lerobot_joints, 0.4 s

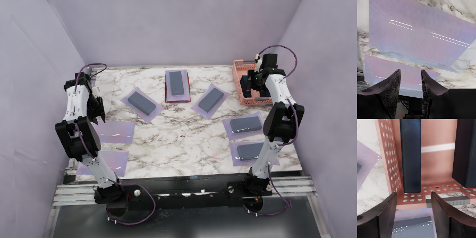R joints -11 118 104 -42 -3 -6, 496 -392 125, 56 -4 -83, -8 -100 0, 51. L joints 16 108 95 -71 1 0, 331 398 120, 9 2 -100, 26 -96 1, 30. Camera -148 45 959, 49 -3 -87, -4 -100 1
{"right_j1.pos": -11.0, "right_j2.pos": 117.7, "right_j3.pos": 103.6, "right_j4.pos": -41.5, "right_j5.pos": -3.1, "right_j6.pos": -5.5, "right_grip.pos": 60, "left_j1.pos": 15.6, "left_j2.pos": 108.2, "left_j3.pos": 94.6, "left_j4.pos": -70.7, "left_j5.pos": 1.0, "left_j6.pos": -0.2, "left_grip.pos": 35}

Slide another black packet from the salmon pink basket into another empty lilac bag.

{"right_j1.pos": -10.9, "right_j2.pos": 117.7, "right_j3.pos": 104.0, "right_j4.pos": -41.4, "right_j5.pos": -3.1, "right_j6.pos": -5.9, "right_grip.pos": 60, "left_j1.pos": 15.8, "left_j2.pos": 107.8, "left_j3.pos": 93.9, "left_j4.pos": -70.9, "left_j5.pos": 1.1, "left_j6.pos": 0.0, "left_grip.pos": 35}
